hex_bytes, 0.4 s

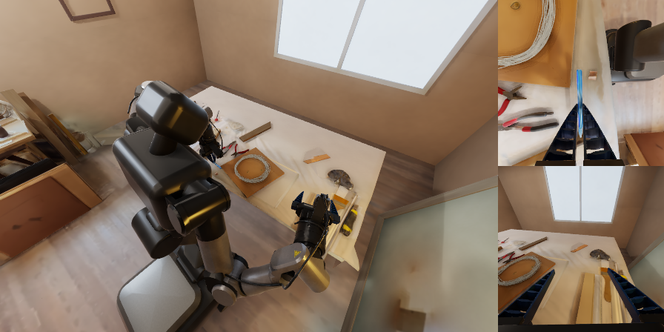R 259 606 361, 38 24 89, 92 -3 -38, 101. L -206 776 712, 13 98 -12, -71 1 -70, 8. Camera 825, 0 76 66, 100 0 0

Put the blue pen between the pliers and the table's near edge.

8008008008008008000007CF80395F8067F67E7C24
